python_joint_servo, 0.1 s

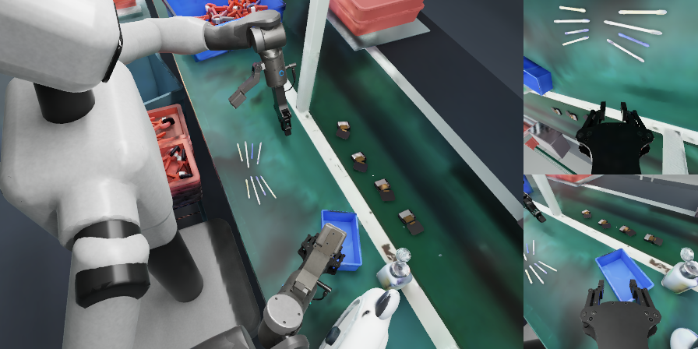R joints -30 32 18 -129 19 36 37, 368 -223 102, 71 50 -50, 58 -82 0, 48. L joints -49 47 49 -93 22 -60 -74, 430 143 76, 6 -42 -91, 11 90 -41, 29. Camera 128 -433 817, 20 51 -83, 93 -37 0
right.servo_j([-0.528, 0.550, 0.322, -2.255, 0.326, 0.636, 0.646])
right.gripper.move(0.048)
left.servo_j([-0.849, 0.818, 0.855, -1.617, 0.389, -1.042, -1.298])
left.gripper.move(0.029)

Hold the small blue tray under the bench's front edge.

right.servo_j([-0.541, 0.553, 0.326, -2.249, 0.325, 0.618, 0.658])
right.gripper.move(0.047)
left.servo_j([-1.164, 0.807, 1.282, -1.671, 0.293, -0.793, -1.395])
